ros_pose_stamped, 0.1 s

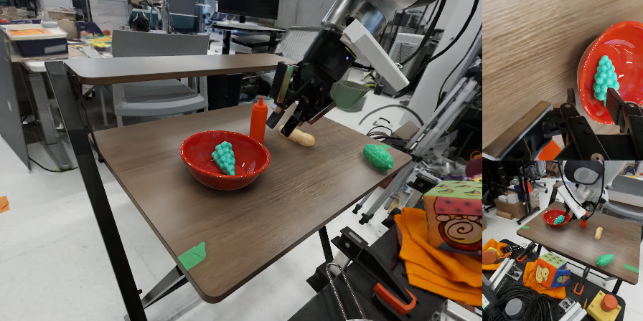R 554 82 99, 12 46 -88, 24 85 47, 37. Camera 260 426 291, 63 -57 -53, -60 -79 13
pose: {position: {x: 0.5542, y: 0.0819, z: 0.0994}, orientation: {x: 0.131, y: 0.961, z: 0.243, w: 0.028}}
gripper: {position: 0.0371}

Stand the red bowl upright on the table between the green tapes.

pose: {position: {x: 0.5549, y: 0.0834, z: 0.0967}, orientation: {x: 0.131, y: 0.961, z: 0.242, w: 0.029}}
gripper: {position: 0.0376}
